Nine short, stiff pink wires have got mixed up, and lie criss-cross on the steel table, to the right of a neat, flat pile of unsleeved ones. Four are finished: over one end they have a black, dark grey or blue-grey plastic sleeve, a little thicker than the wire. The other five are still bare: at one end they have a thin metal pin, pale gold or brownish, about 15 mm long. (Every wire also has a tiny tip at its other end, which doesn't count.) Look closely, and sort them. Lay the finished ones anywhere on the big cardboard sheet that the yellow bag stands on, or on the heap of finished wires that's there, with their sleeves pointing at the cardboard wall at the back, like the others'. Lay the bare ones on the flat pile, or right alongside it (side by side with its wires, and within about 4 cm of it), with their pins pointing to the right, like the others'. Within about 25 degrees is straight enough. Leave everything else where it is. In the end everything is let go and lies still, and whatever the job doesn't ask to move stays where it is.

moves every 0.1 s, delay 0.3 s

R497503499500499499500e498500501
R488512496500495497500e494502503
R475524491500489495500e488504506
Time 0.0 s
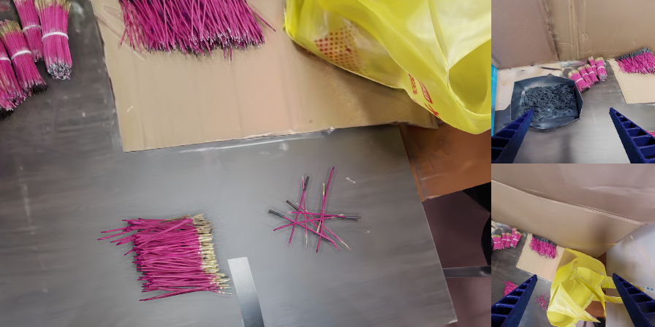C575 R565562334473583548587500549104e633535291 L444621265489555583599503511104e471597149

R465536484499483492500e482506509
R459547476499478489500e476506510
R456556467499474488500e472507511
R457563458498471487500e469508510
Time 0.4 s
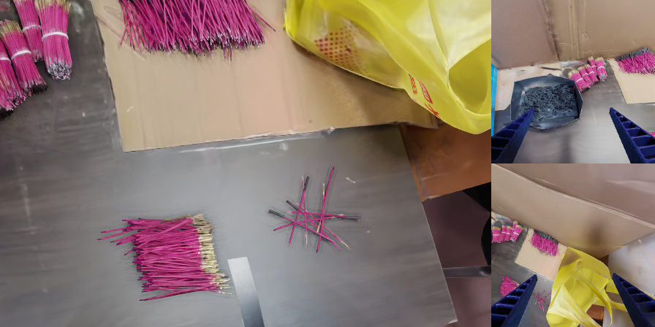C575 R556570331472585544579495561104e629536293 L444621265489555583599503511104e471597149

R462569449498468486500e465508509
R470572441497466485500e463507507
R481574435497465484500e462507505
R494571434496466485500e463506503
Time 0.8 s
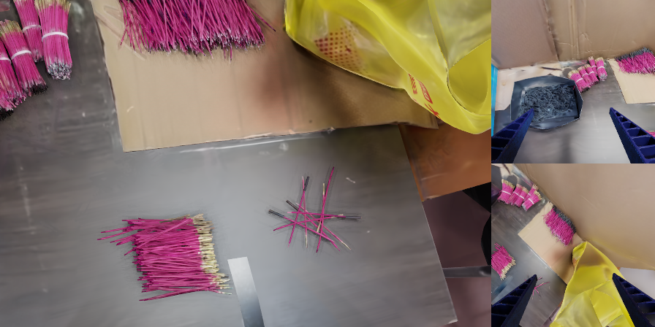C575 R536599312473592528540484590104e615539297 L444621265489555583599503511104e471597149

R507567434495467485500e465506501
R517560440495469486500e467505499
R525553446495472487500e470504498
R530543455496477488500e474504497
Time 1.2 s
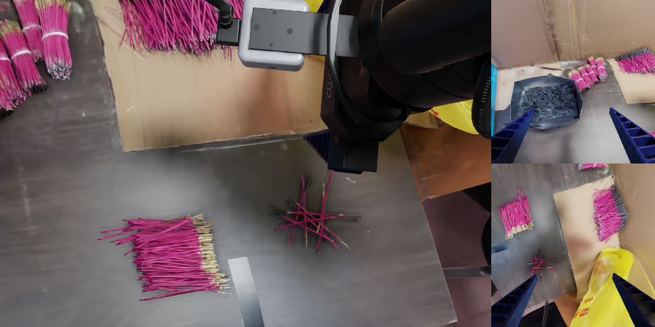C575 R533625288482598513495486599104e602542299 L444621265489555583599503511104e471597149

R530533464496481489500e478503497
R524523475497486492500e484502497
R515513486498492496500e491501498
R506505495499496498500e497500499
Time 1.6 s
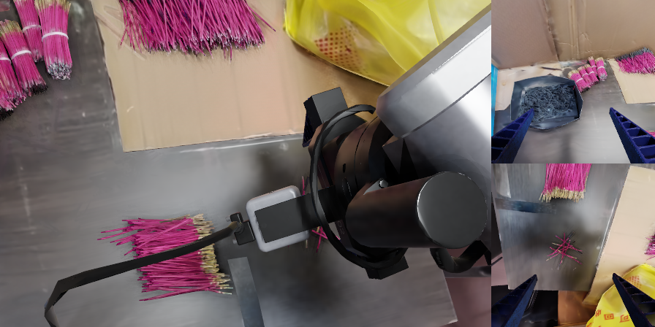C575 R544643269496600502460497591104e592543298 L444621265489555583599503511104e471597149

R501501499
hold
hold
hold
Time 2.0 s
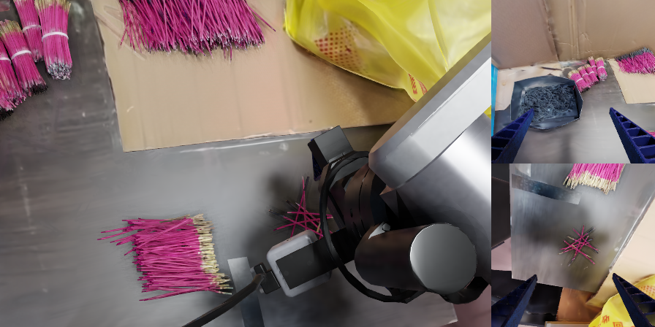C575 R547646265500600500453500588104e589544297 L444621265489555583599503511104e471597149

R501509500500510500470
R501518500500520500470
R502525499500537500460
R502527499500550500466
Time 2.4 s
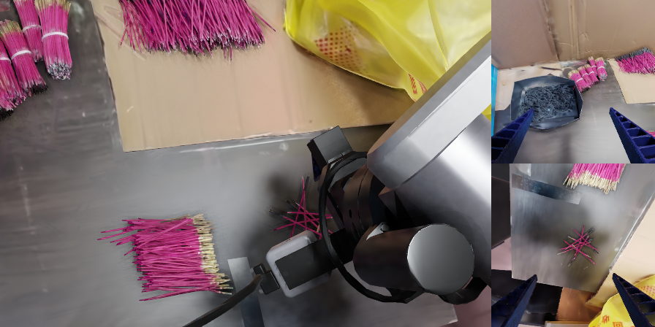C575 R547648265500600500462500593085e589547298 L444621265489555583599503511104e471597149

R502530499499549500460
R502532499499545500460e511537499
R502534498499528499473e508536496
R502535497499511500489
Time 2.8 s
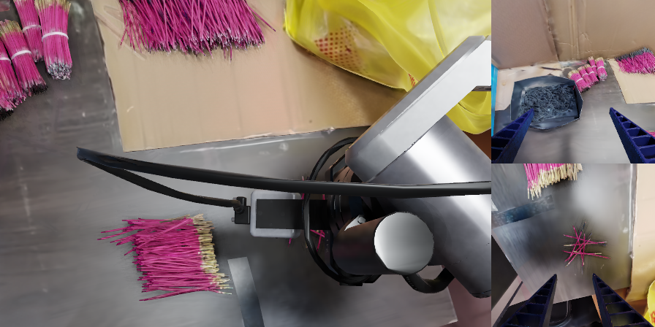C575 R547660266499600501529499596028e590557297 L444621265489555583599503511104e471597149

R501521499500504500500
R503507499
hold
hold
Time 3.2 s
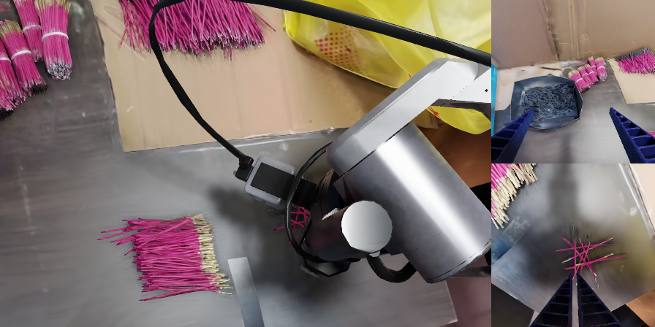C575 R548670265500600500546500589008e592566296 L444621265489555583599503511104e471597149

hold
R502510499
R504520499500502500500
R504519499
R502513499
R500508499e507514496
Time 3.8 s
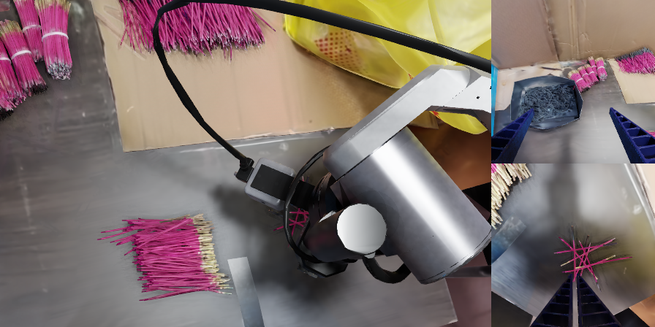C575 R549674265500600501547500588008e592568296 L444621265489555583599503511104e471597149

R501505499e508514497
R499502499499500500492
R499500502500500500492
hold
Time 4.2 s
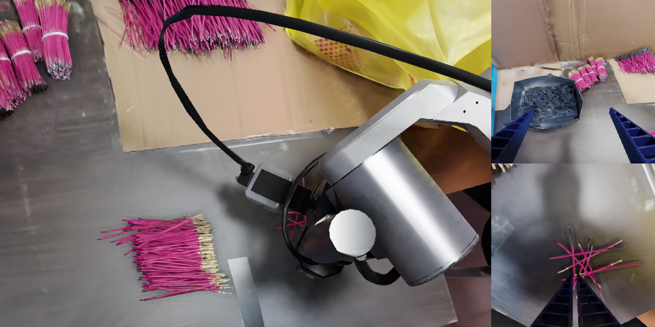C575 R549677264500600500547500588008e593572295 L444621265489555583599503511104e471597149

hold
hold
R500494500
R500487500
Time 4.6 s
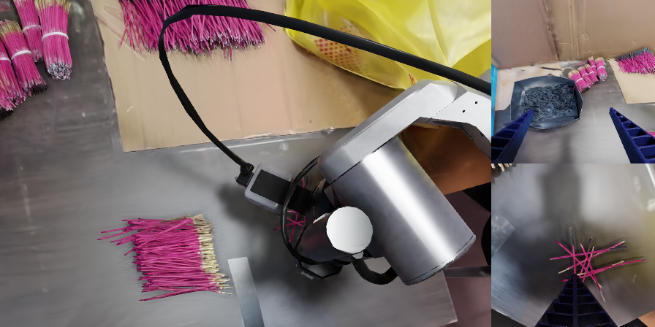C575 R549678265500600500547500588001e593573294 L444621265489555583599503511104e471597149

R500478508
R500473517
R499483514
R498495504
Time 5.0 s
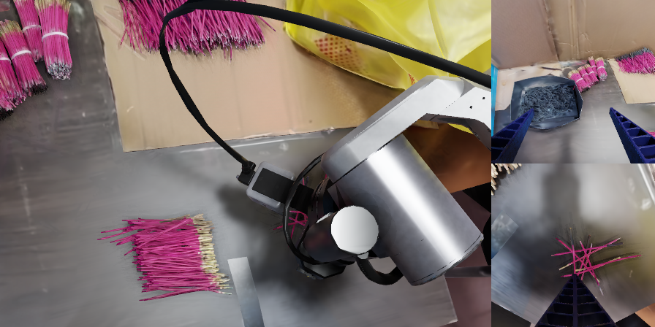C575 R549671267501600500547500588001e594570295 L444621265489555583599503511104e471597149

hold
hold
hold
hold
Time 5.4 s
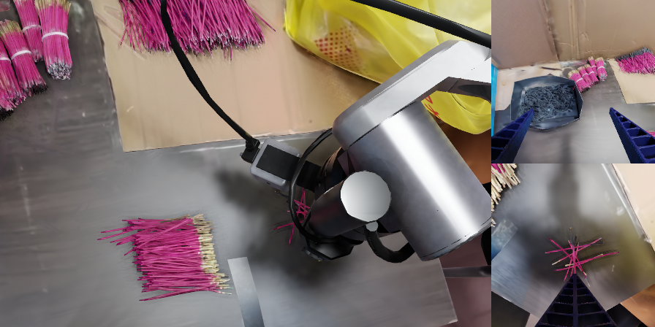C575 R549669269500600500547500588001e595567296 L444621265489555583599503511104e471597149

R488500511500507501500
R476500522500514501500
R461500537502528502500
R452499545502539503500
R449499550502543504500
R450500550501543504500
R453507546501538503500
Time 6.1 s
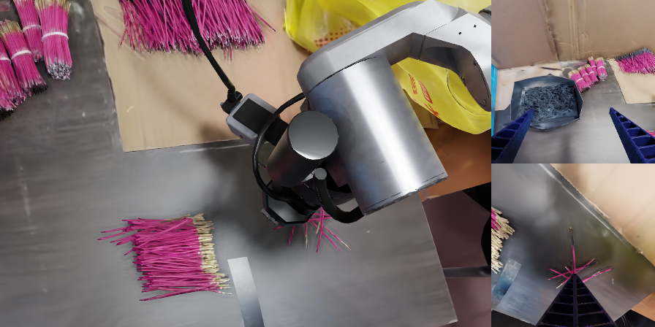C575 R532668284498600502581501559001e588569294 L444621265489555583599503511104e471597149

R455512545501533503500
R473519528500519502500
R490523515500509501500
R499517504500503500514
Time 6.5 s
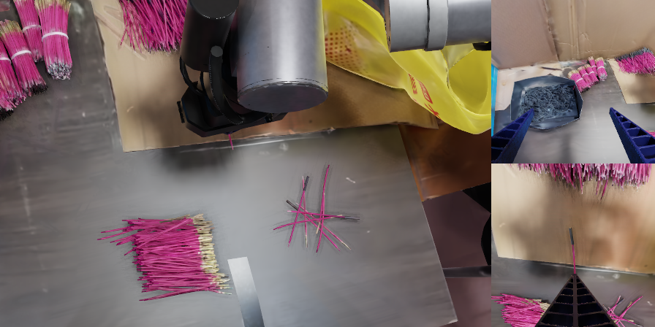C575 R515671300495600505599504516001e578573290 L444621265489555583599503511104e471597149

R500506501500501500508
R501501502
hold
hold
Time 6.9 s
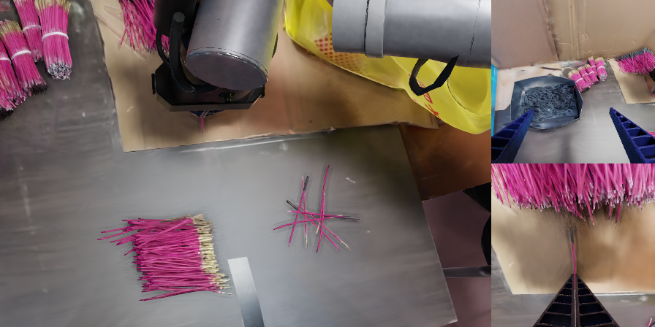C575 R512677304494600505599505509010e571577284 L444621265489555583599503511104e471597149

hold
hold
hold
hold
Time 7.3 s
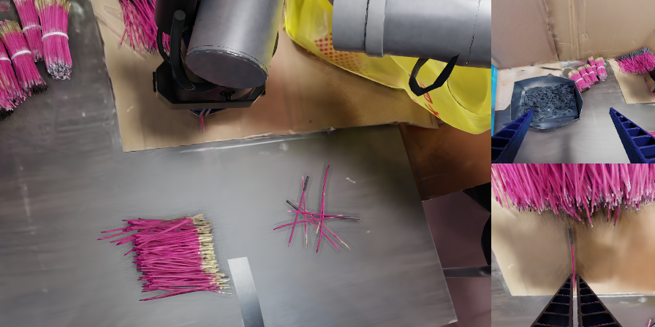C575 R513677304495600505599505509007e571577285 L444621265489555583599503511104e471597149

R501493499
R501486499
R514483491501492499500
R526483480501485499500
R534491473500470497500
R535496471500458496500
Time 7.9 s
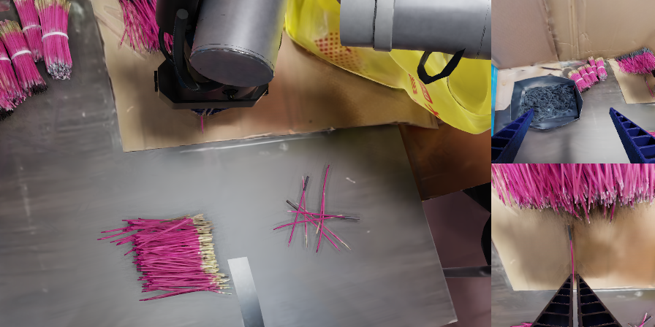C575 R515673302495600505599505512007e575575288 L444621265489555583599503511104e471597149

R535498473500454496500
R535498474500454497500
R534499475500454497500
R534499474499454497500
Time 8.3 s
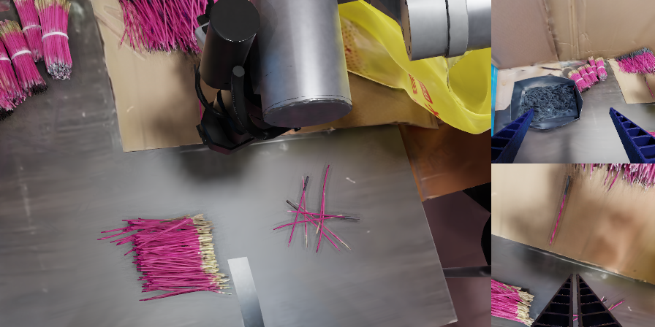C575 R529670291497600503579501562007e586570294 L444621265489555583599503511104e471597149

R537499472499462498500
R541499470499470499500
R540501469499483499500
R537504471500494499500
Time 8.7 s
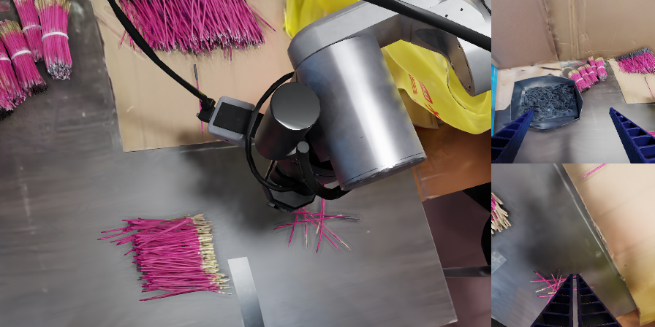C575 R545670279499600501522499598007e594567296 L444621265489555583599503511104e471597149

R522504483
R509501494
hold
hold
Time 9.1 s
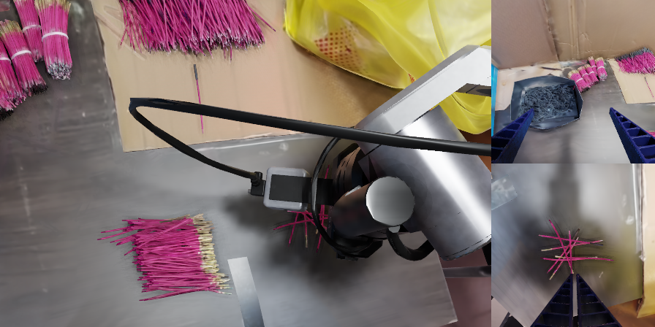C575 R556671270500600500512500599007e599567297 L444621265489555583599503511104e471597149

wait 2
R500507501
R500514501
R501514499
R501510500e506513496
R500506500e507512497
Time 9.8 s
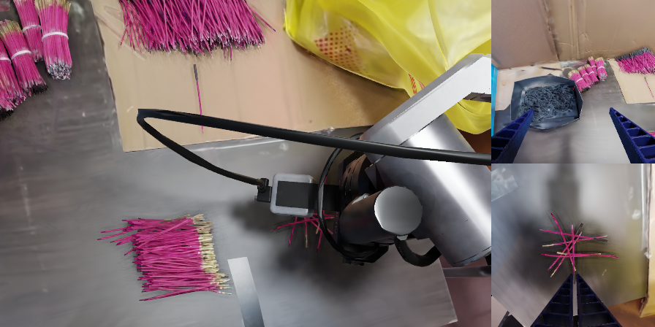C575 R556674270500600501512499599007e600568297 L444621265489555583599503511104e471597149

R499504499
R499501500500500500493
R499500500499500500493
R499500499
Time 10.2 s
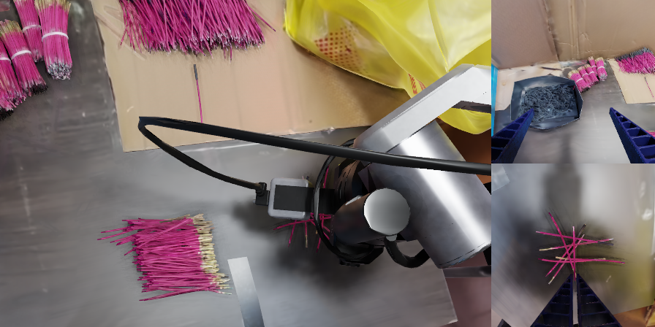C575 R556676270500600501512499599007e601572296 L444621265489555583599503511104e471597149

hold
hold
R500494500
R500488500
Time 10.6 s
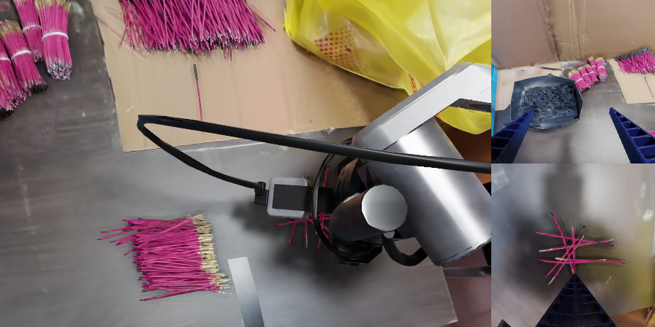C575 R556676270500600500512500599000e601572296 L444621265489555583599503511104e471597149

R497479509
R495473517
R495482514
R498494505
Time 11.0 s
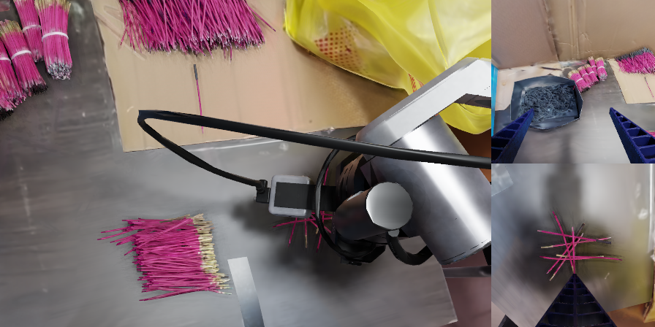C575 R556671272501600499512501599000e602569297 L444621265489555583599503511104e471597149

hold
hold
R489499510502490501500
R478499520503481501500
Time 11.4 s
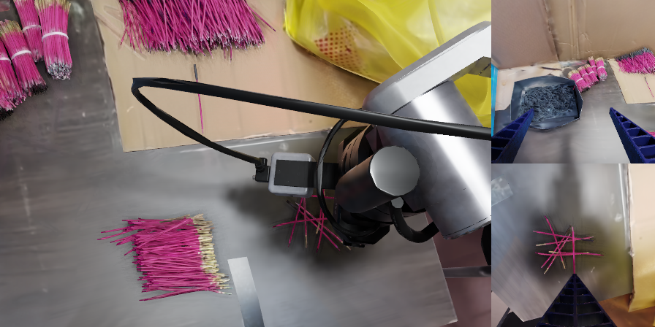C575 R554668275500600500509500600000e600565297 L444621265489555583599503511104e471597149

R467499531507465501500
R463499536510452501500
R462498537511447499500
R464499537512446497500
R463499537514446495500
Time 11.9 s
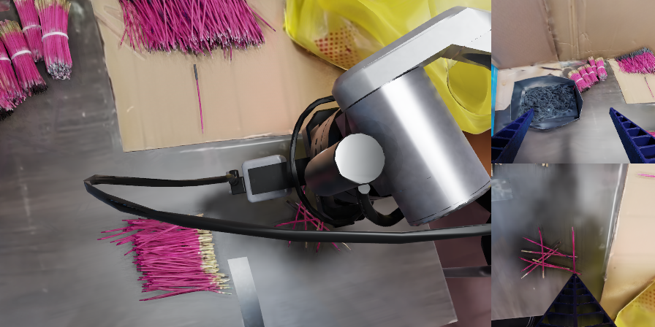C575 R543667286496600508462491592000e594563297 L444621265489555583599503511104e471597149

R464499537515446493500e481499494
R462500538512456493500e482505493
R461503538509467494500
R471509528506482497500
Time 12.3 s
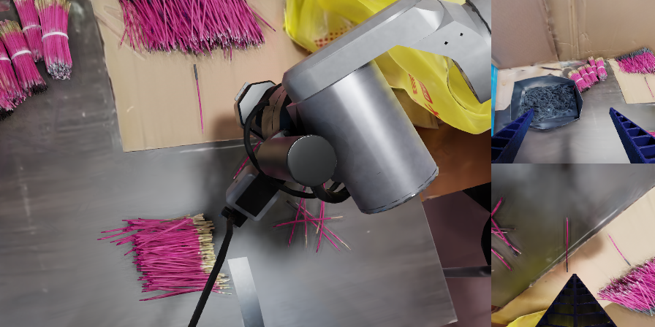C575 R527667301491597522406485531000e583560295 L444621265489555583599503511104e471597149

R485515519503496499500
R495512507500500500514
R499505503500500500509
R501501501500500500505
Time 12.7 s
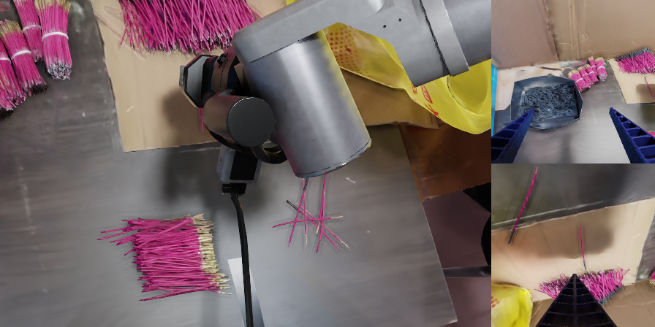C575 R515670312489596527401489500000e577562293 L444621265489555583599503511104e471597149

hold
hold
hold
hold
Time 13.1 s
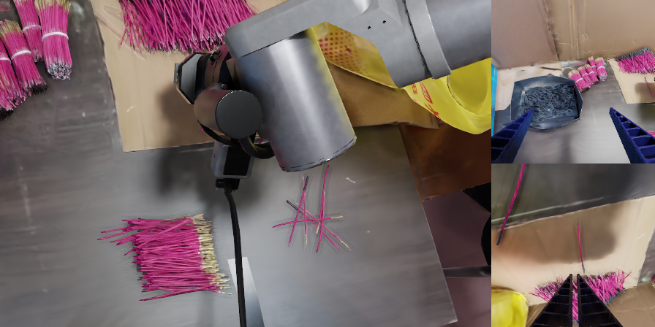C575 R515671313489596527401488500007e576564292 L444621265489555583599503511104e471597149

R501494498
R502487496
R509484483495509500500
R517486470489519501500
R523494460482533500500
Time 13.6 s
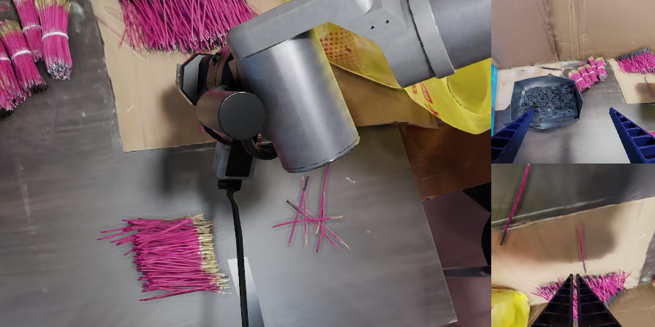C575 R517668311490596526401489504007e577562293 L444621265489555583599503511104e471597149

R527501456478544498500
R520514466485531498500
R514524478492516498500
R508517487497506499500
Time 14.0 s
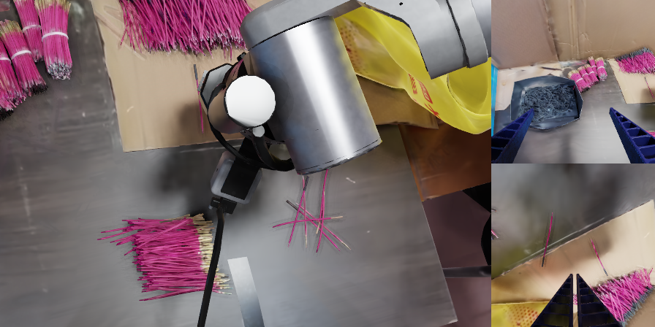C575 R526667295498600505414496551007e581562294 L444621265489555583599503511104e471597149

R503506495
hold
hold
hold
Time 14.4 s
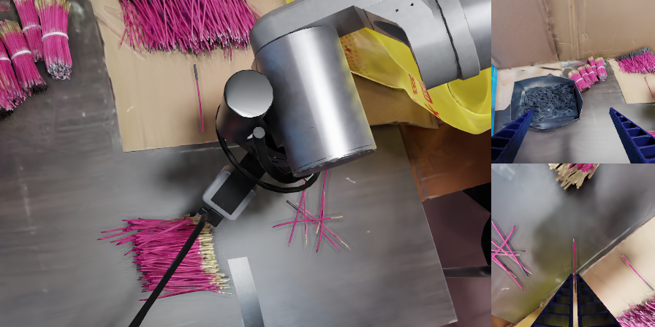C575 R529673291500600500419500559007e582566294 L444621265489555583599503511104e471597149

R499508500
R499516501500501500500
R500515500
R500511500
R500506500
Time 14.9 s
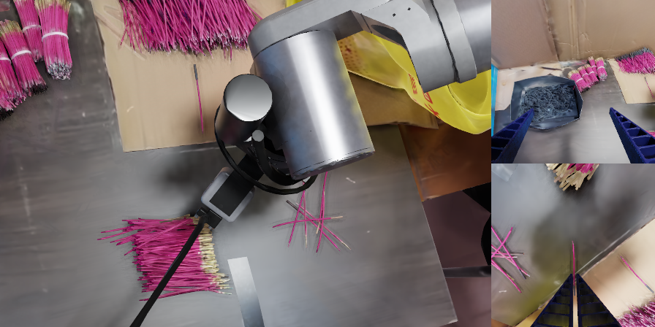C575 R529676291500600500420499559007e581567293 L444621265489555583599503511104e471597149

R501504500
R500502500500500500493
R500501500500500500493e502505499
Re502505499
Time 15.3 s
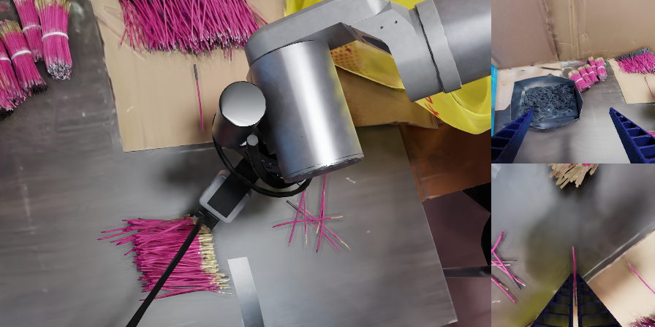C575 R529679291500600500420500560007e581570292 L444621265489555583599503511104e471597149

hold
hold
R500495500
R500488500
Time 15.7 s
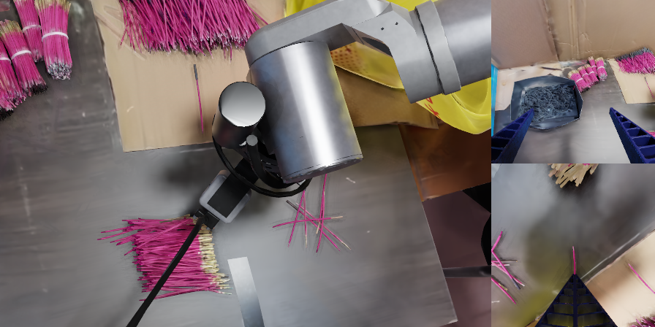C575 R529679291500600501420500560001e582571292 L444621265489555583599503511104e471597149

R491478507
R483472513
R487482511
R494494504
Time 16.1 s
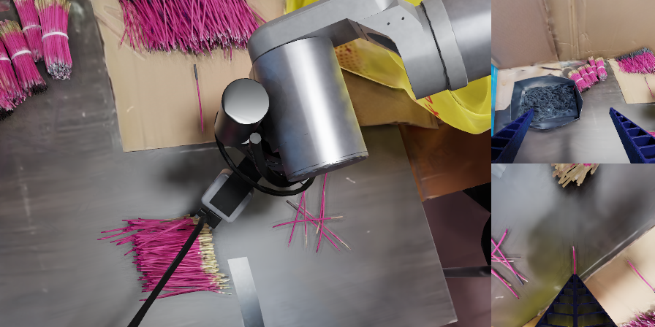C575 R529675291500600500420500560001e582569293 L444621265489555583599503511104e471597149

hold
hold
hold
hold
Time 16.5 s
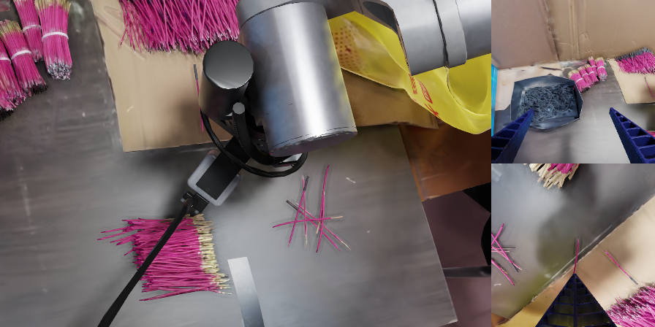C575 R525670294500600501420499560000e580566293 L444621265489555583599503511104e471597149

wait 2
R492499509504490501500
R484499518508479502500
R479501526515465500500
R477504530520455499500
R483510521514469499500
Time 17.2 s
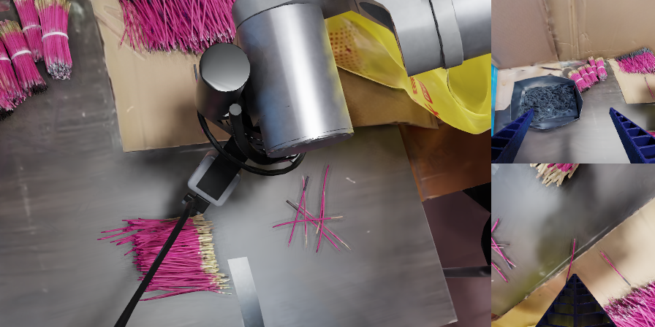C575 R521670299497600509408494540000e578566292 L444621265489555583599503511104e471597149

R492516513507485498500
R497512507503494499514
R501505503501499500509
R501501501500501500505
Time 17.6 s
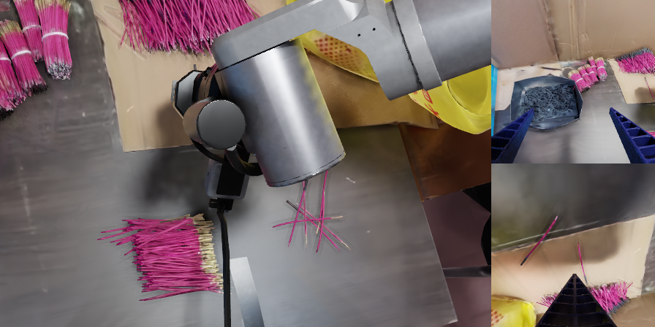C575 R514673307493597524400492501000e574566291 L444621265489555583599503511104e471597149

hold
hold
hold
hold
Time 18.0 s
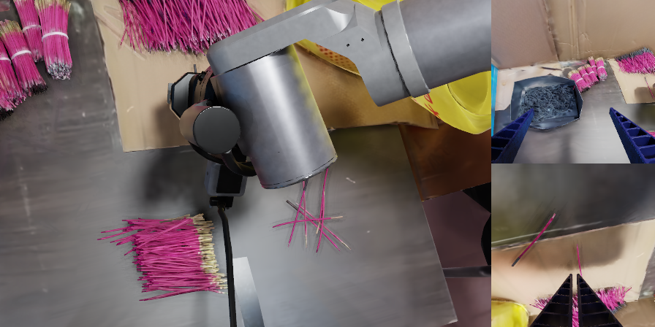C575 R514674308493597524400492501007e573567290 L444621265489555583599503511104e471597149

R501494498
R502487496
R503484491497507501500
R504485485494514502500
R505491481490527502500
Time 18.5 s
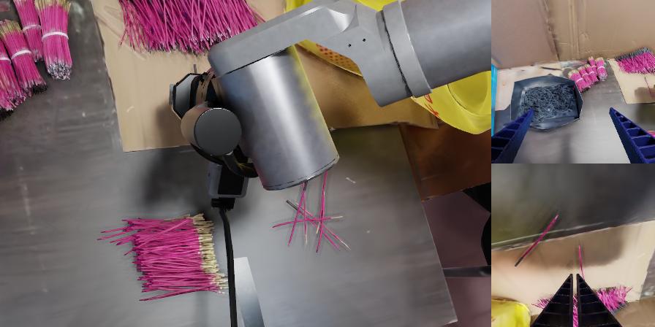C575 R515671306493597523400492503007e574566290 L444621265489555583599503511104e471597149

R505496479486537502500
R505500480486538501500
R505502481488535499500
R505508481493521499500
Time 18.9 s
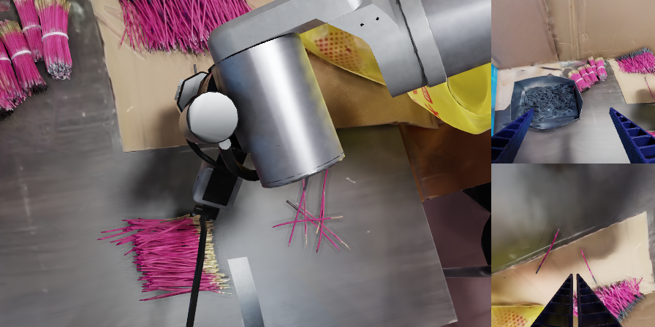C575 R518669298498600509411494546007e575566291 L444621265489555583599503511104e471597149

R505513482497509500500
R504510488
R502504496
hold
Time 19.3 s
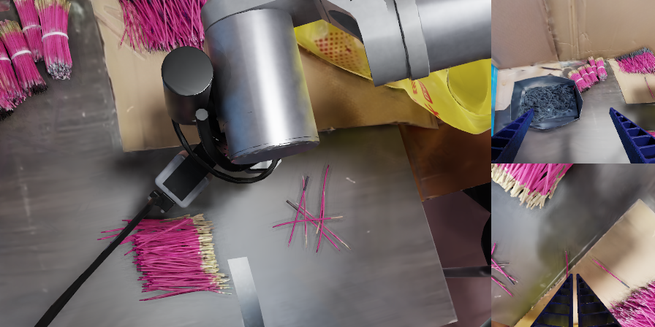C575 R520672290500600500427500568007e575568290 L444621265489555583599503511104e471597149

hold
R500508500500499500500
R500517500
R501516499
R501511500
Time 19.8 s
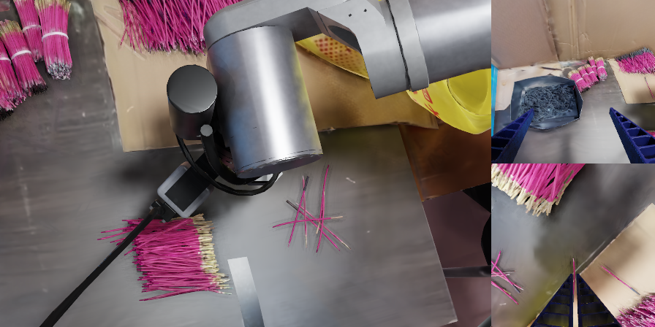C575 R520674290500600500426500568007e574571289 L444621265489555583599503511104e471597149

R500506501
R500504501
hold
hold
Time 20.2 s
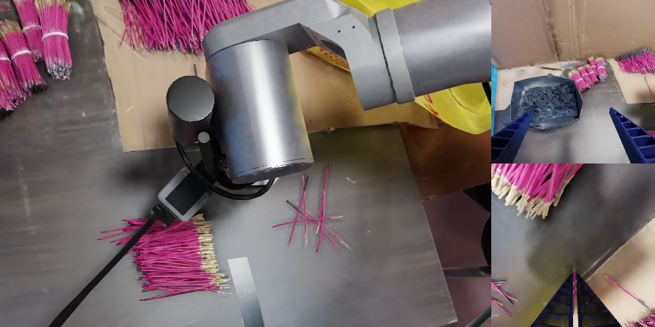C575 R520678290500600500426500568007e574573288 L444621265489555583599503511104e471597149

hold
hold
R500501500500499500493
R500501500500499500493
hold
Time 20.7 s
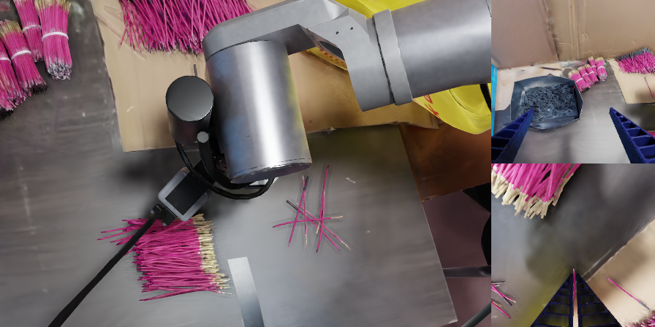C575 R520679290500600500426500567004e574573288 L444621265489555583599503511104e471597149

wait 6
R500496500
R500491500
R500492501
R499496501
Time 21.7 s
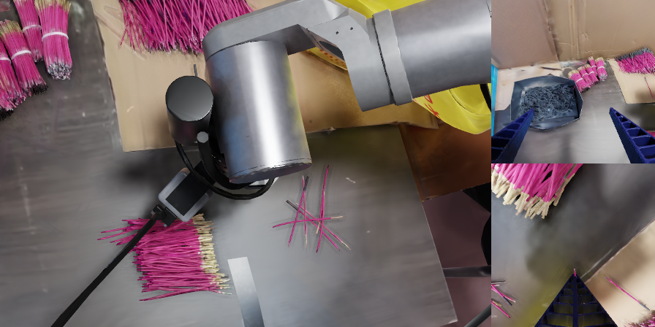C575 R520678289500600500426500567001e574573288 L444621265489555583599503511104e471597149

hold
hold
hold
hold
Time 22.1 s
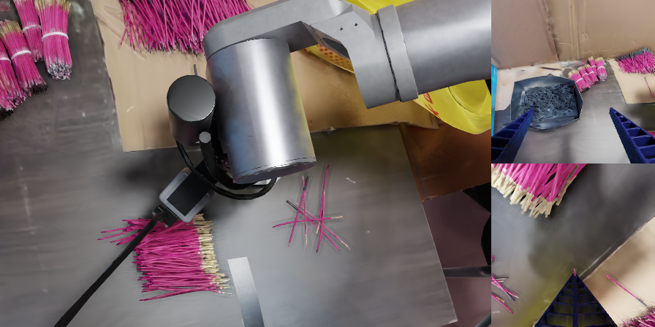C575 R520676290500600501424499565001e574571289 L444621265489555583599503511104e471597149

hold
R497500505502492501499
R494499511504484501499
R494500514509469501499
R494501514513456501499
R496502510512456498499
R497502510512461497499
R495502511508477498499
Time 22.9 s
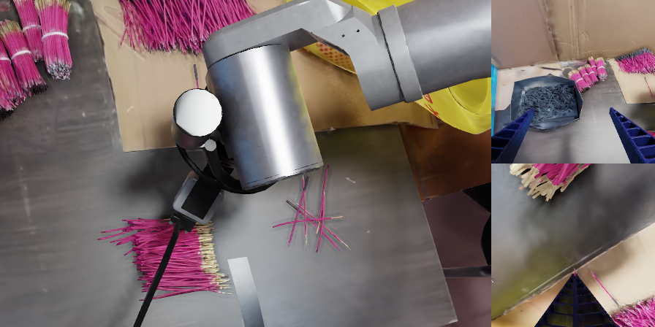C575 R517676295496599511404492529001e574570289 L444621265489555583599503511104e471597149

R496504510503490499499
R496503508501497500514
R500503503500499499508
R500502499
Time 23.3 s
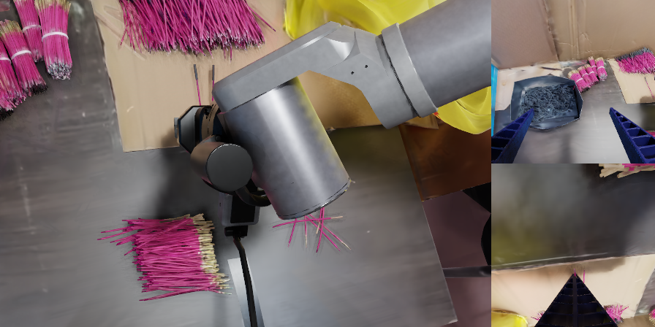C575 R515677300492598521401494491003e573567289 L444621265489555583599503511104e471597149

Re501503500
Re503505500
Re503505500
Re503504501
